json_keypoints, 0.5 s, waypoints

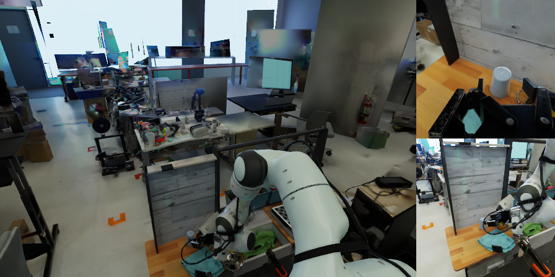R 639 117 80, 71 49 -50, 56 -83 -2, 68. Camera -129 317 997, 85 -30 -43, -33 -94 0
{"arm": {"points": [553.0, 58.5, 140.4, 614.0, 153.7, 80.8, 663.1, 80.7, 79.4]}}

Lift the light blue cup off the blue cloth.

{"arm": {"points": [583.4, 76.3, 107.3, 644.8, 170.8, 46.9, 693.8, 97.3, 46.2]}}
